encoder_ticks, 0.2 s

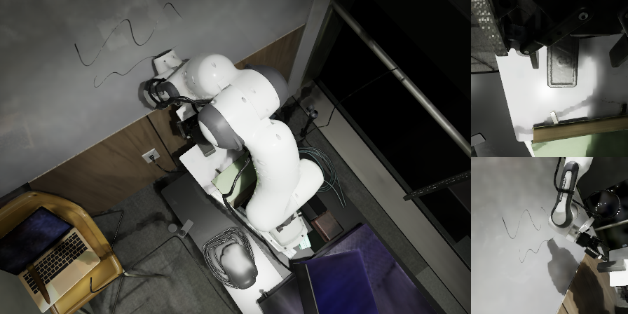R joints 6 21 0 -123 5 105 4, 378 60 120, -64 2 -77, -2 -100 -1, 89. Camera -71 216 1308, 25 -17 -95, -56 -83 0
2120,2290,2043,648,2102,3248,2094,89

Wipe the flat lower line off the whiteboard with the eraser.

2124,2323,2046,684,2108,3222,2107,89
